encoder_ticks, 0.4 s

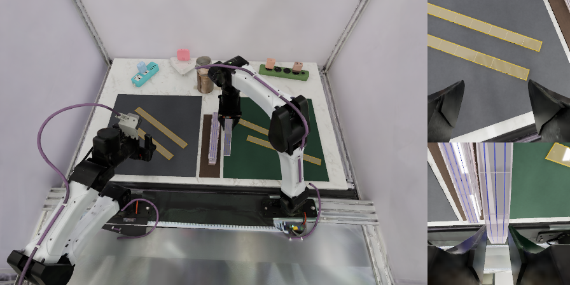R joints 34 117 110 -85 1 40, 279 -81 139, -2 -1 -100, -7 -100 1, 27. L joints -19 25 26 -32 0 1, 204 233 141, 81 -29 -51, -34 -94 0, 84. Camera -199 -35 866, 49 1 -87, 1 -100 -1
2440,3376,3301,1081,2056,2501,27,1832,2330,2348,1688,2047,2058,84

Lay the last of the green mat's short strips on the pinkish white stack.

2489,3503,3473,1041,2059,2552,21,1832,2330,2348,1688,2047,2058,85
